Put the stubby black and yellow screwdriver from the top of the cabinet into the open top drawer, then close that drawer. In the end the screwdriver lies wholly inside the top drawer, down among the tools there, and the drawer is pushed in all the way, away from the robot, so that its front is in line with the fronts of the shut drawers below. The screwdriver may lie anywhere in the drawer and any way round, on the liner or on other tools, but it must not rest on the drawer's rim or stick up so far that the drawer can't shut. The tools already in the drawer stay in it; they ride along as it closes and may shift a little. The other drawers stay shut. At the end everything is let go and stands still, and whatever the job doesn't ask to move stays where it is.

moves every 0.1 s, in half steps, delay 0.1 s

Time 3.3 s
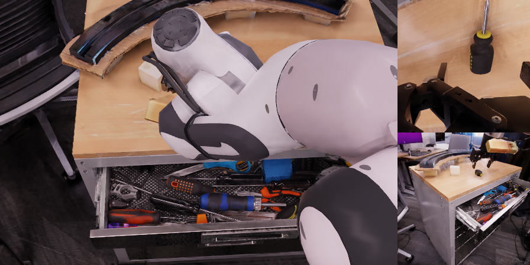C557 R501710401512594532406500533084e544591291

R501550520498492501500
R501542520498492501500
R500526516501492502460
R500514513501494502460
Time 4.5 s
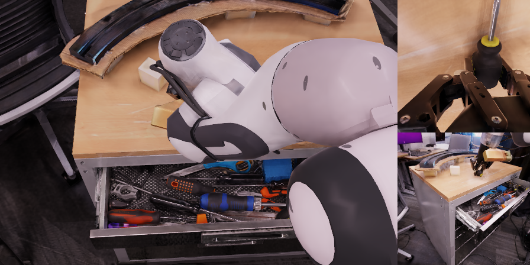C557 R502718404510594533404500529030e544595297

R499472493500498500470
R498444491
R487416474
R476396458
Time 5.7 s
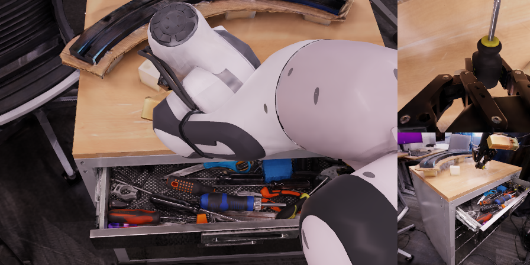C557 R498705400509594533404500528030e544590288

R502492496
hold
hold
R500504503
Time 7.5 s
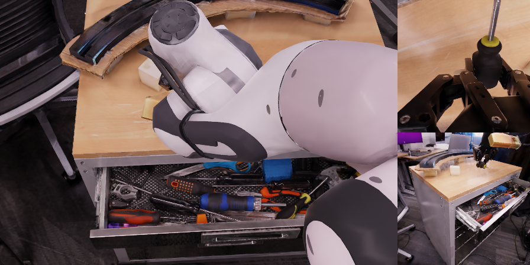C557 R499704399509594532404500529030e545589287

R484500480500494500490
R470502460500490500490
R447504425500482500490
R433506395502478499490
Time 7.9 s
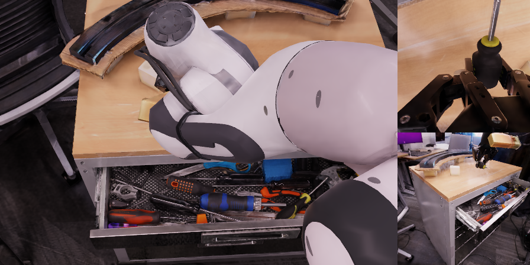C557 R496705397508594532403500526030e544589287

R424502368502472499490
R424496355503470497490
R429498352505470496490
R433504354506468498490
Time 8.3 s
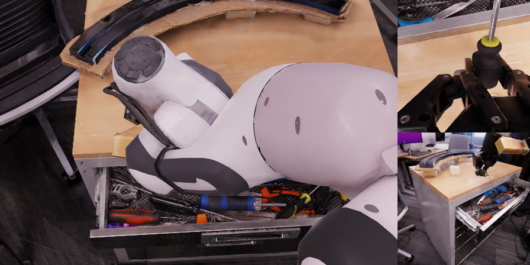C557 R480707381503595531401499512030e542587282

R445536378506472498490
R454564401506476498490
R476596448504486499490
R489618486503494500490
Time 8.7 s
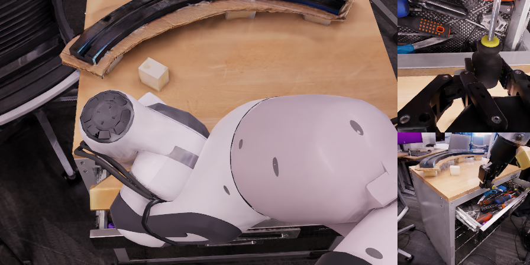C557 R469713364499594533400501496030e539586278

R498628517
R502632534
R497610538
R492588538
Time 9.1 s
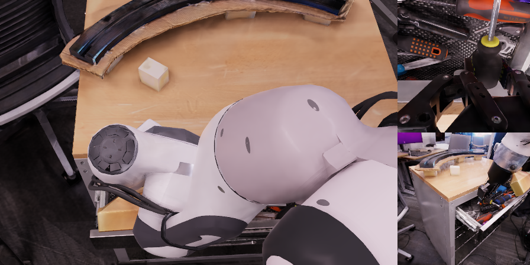C557 R469730364499594533400501493030e535592288

R488566533
R487550531505504503490
R490544529505502503490
R491542528
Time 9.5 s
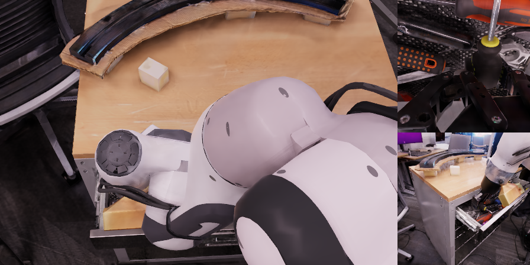C557 R469741369499595532400501494030e531599296

R495534522
R494526518
R496516511
R497510505
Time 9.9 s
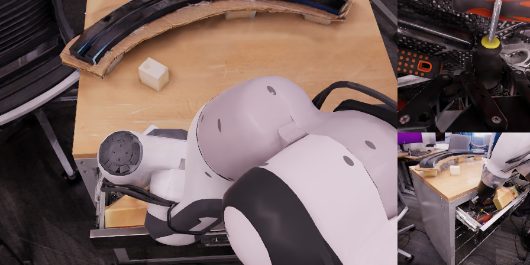C557 R468745372499594533400501494030e529603300

R497508500503502503519
R499508498503502503519
R497506497501502502519
R499506496501502502512
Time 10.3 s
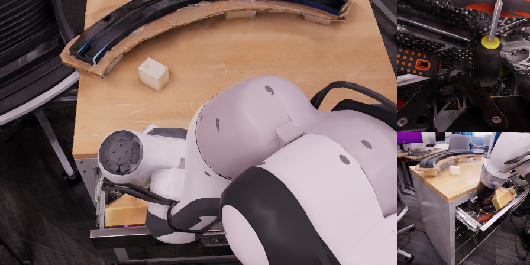C557 R468746373498594533400501494041e529604300

R499504496
R499504496
R500482487
R502462480
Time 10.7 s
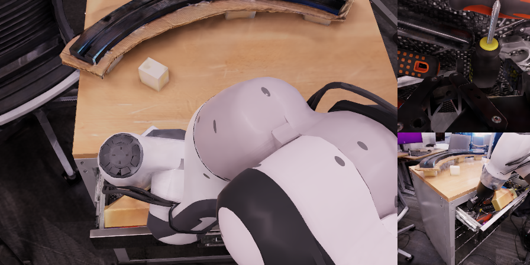C557 R468746373498594534400500495049e528603300

R504428466
R506394454
R514376447
R528374446
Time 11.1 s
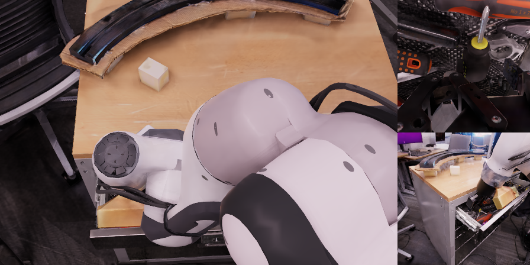C557 R464740371496594534400497495049e529601297

R537406457499500493500
R542440466498500491500
R540468476498498491500
R535484480497498493500
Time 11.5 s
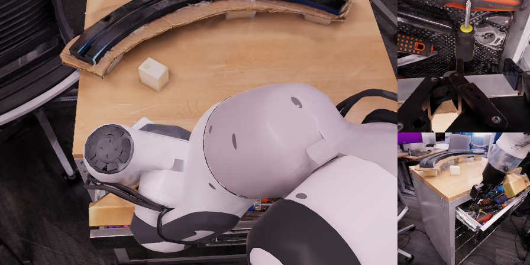C557 R464728367495593536400497495049e533593289

R529488485497498493500
R526486487497498493500
R521484491498498494500
R515484493
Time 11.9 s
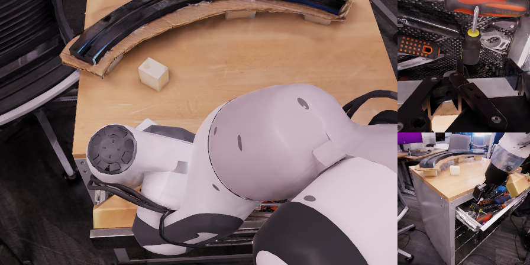C557 R467728365497594534400499495049e534592288

R509488495
R505496496
hold
R498504501
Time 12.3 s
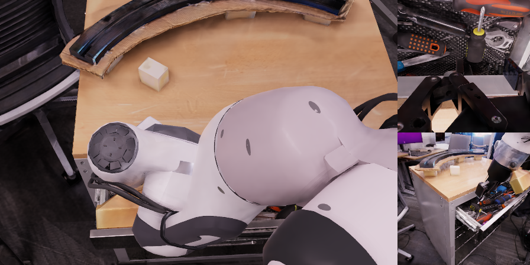C557 R469726365498594534400500494049e536590286

R497504503
R495504504
R495504504
R495504504
R495504504
R495504504
R495504504
R495504504
R495504504
R495504504
R495502504
R497502503
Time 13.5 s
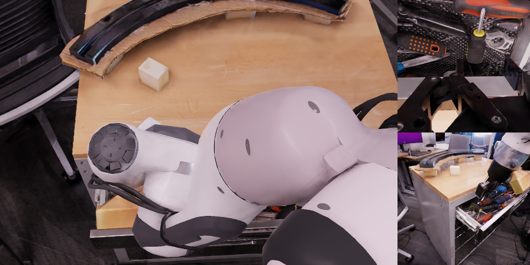C557 R469726364498594534400500494049e536590286

hold
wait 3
R510498477
R519498454
R538496413
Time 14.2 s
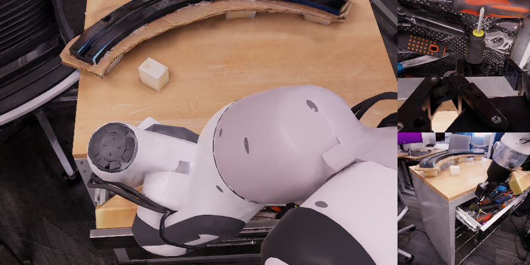C557 R468727364498594534400500494049e535590286

R552492380
R565484358
R574476347
R580494358
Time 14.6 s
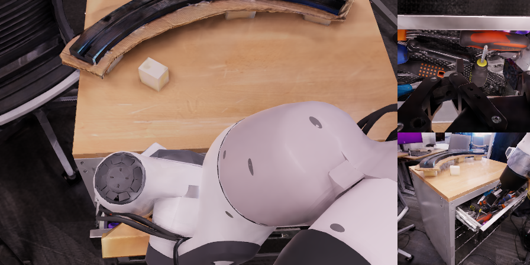C557 R472729350498595532400500493049e537587281

R582514372506504501500
R573550412504504502500
R560578447
R540578489501502504500
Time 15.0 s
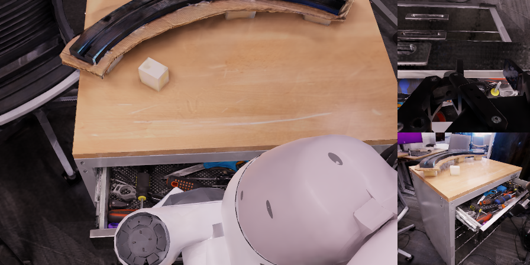C557 R482733334500594535400502494049e539584274

R523574512499502506500
R504552533499502506500
R491532546502502506500
R484516554505500506500
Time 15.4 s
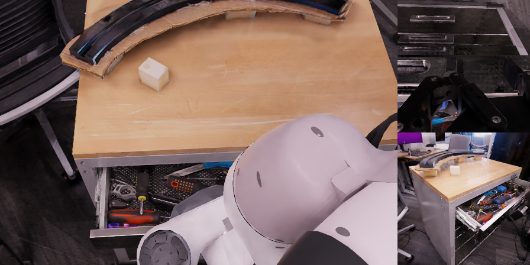C557 R488742336500593536400503495049e537588281

R487508560505500506500
R489502581509500505500
R490498608512500506500
R489494630514500504500
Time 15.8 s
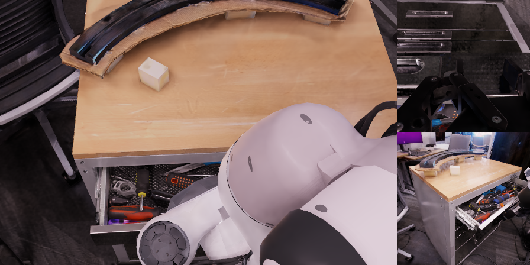C557 R487744341500593538400502495049e535590286

R489494645517500505500
R490494650517500505500
R488494651517498505500
R490496640515500503500
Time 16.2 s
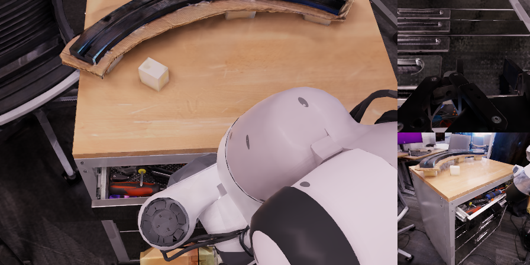C557 R486744356499590543400501495049e534594291

R489496630515498503500
R492496604511498501500
R493496583508498501500
R494496566506496501500
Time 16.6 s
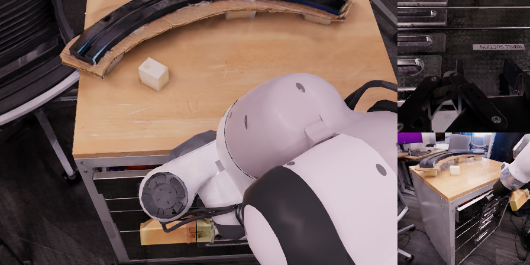C557 R485744371498588548400500496049e534598297

R494496553
R496496549
R498496548
R497496551
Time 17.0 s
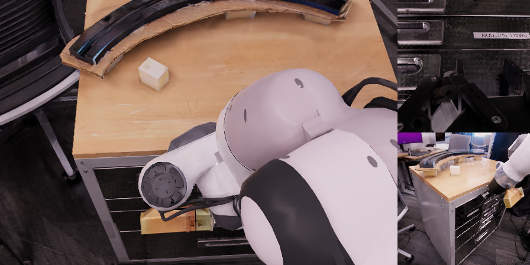C557 R484744376498587549400501495049e534600299

R498494558
R498492558
R498490558
R501490527505500503500
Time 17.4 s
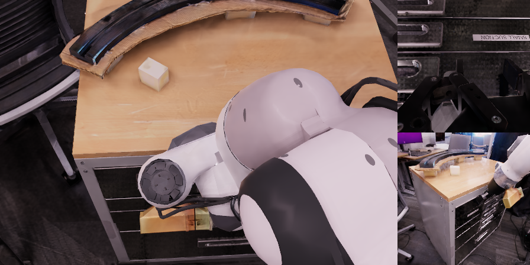C557 R484745376498588547400501495049e533601300

R503488497507500502500
R506470457507500502535
R508450414504500502535
R509420400504500502533
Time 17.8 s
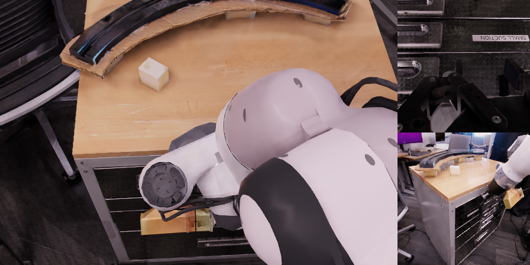C557 R484745375497588548400500494056e534600298

R513394402503502500524
R519406431504502499515
R523430453505502496506
R525460467
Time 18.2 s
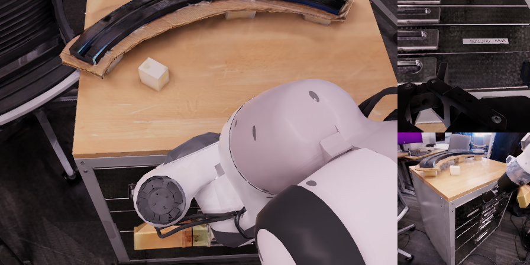C557 R482735365496587549400498494084e536593290

R523482474
R518492478
R515494480
R511492486
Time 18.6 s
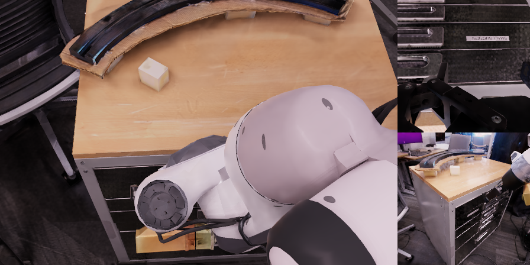C557 R484732363497587550400500495084e537590286

R507490489
R503490495
R502494499
hold
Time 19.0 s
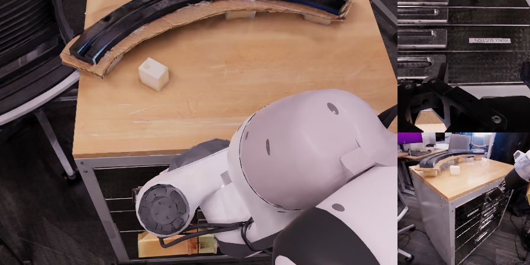C557 R485731361498587550400501495084e538589284

hold
R498504504
R497504503
R497504503
R497504503
R497504503
R497504503
R497504503
R497504503
R498504504
R500504503
R498504504
R498502504
hold
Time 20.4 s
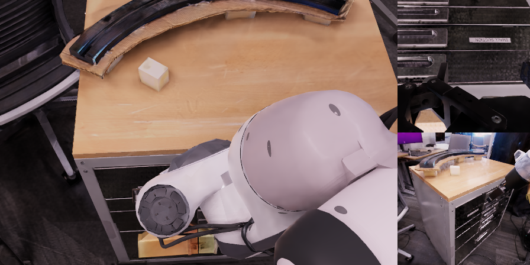C557 R485731361498587550400501495084e538588284

hold
hold
hold
hold
